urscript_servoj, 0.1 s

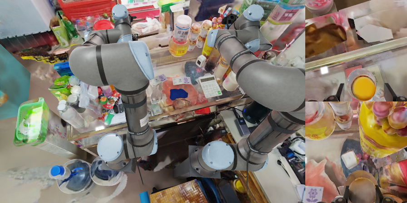R joints -88 -104 -99 -48 94 -12, 651 -322 259, 33 9 -94, 25 -97 0, 39. L joints -76 -110 -99 -41 86 9, 687 254 208, 34 2 -94, 7 -100 0, 62. Camera -147 47 994, 46 2 -89, 7 -100 1
servoj([-1.5322, -1.8135, -1.7301, -0.8299, 1.6470, -0.2020]) # right
rq_move(142) # right
servoj([-1.3240, -1.9174, -1.7353, -0.7189, 1.5087, 0.1634]) # left
rq_move(73) # left

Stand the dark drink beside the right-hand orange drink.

servoj([-1.3613, -1.7069, -1.7979, -0.8628, 1.5975, -0.0627]) # right
rq_move(255) # right
servoj([-1.3166, -1.8024, -1.7778, -0.8183, 1.5209, 0.1448]) # left
rq_move(75) # left
